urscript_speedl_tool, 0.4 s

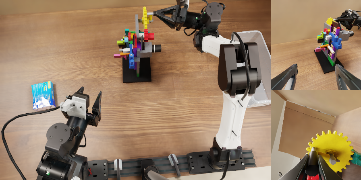R 85 659 565, -98 -8 18, -2 95 31, 15. L -143 648 248, 26 14 95, 96 0 -27, 57. Camera 891, -1 93 37, 100 1 0

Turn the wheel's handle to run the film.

speedl(in_tool([-0.006, 0.011, 0.000, 0.00, -0.05, 0.00]), a=5) # right
rq_move(229) # right
speedl(in_tool([0.000, 0.000, 0.000, 0.00, 0.00, 0.00]), a=5) # left
rq_move(100) # left
